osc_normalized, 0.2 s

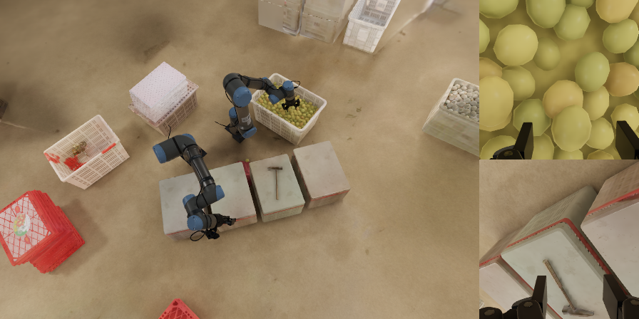R 709 -259 500, 6 60 -80, -78 -46 -41, 43. L 158 628 256, 6 16 -98, 40 90 17, 62. Camera 1175 -363 2165, -41 19 -89, 54 84 -7

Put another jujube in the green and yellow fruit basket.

[0.000, 0.000, 0.000, 0.000, 0.000, 0.000, 0.03, 0.000, -0.001, 0.078, 0.000, 0.000, 0.000, -0.42]
